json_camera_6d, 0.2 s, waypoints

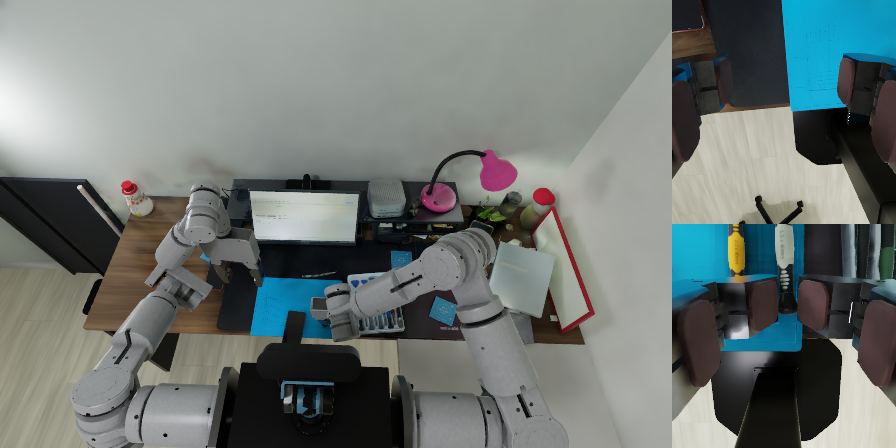R 3 346 1338, 0 41 91, 100 7 -3, 19. L -302 182 1239, -1 57 82, 99 13 -9, 97. Camera 1334, 1 -57 -82
{"right": {"position": [0.003, 0.346, 1.338], "rotation": [0.077, -0.911, 0.404, 0.997, 0.070, -0.033], "gripper": 0.019}, "left": {"position": [-0.302, 0.182, 1.239], "rotation": [0.159, -0.811, 0.564, 0.987, 0.135, -0.085], "gripper": 0.097}}

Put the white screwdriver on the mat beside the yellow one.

{"right": {"position": [0.001, 0.350, 1.340], "rotation": [0.083, -0.908, 0.411, 0.997, 0.077, -0.032], "gripper": 0.018}, "left": {"position": [-0.303, 0.182, 1.239], "rotation": [0.158, -0.811, 0.564, 0.987, 0.134, -0.084], "gripper": 0.096}}
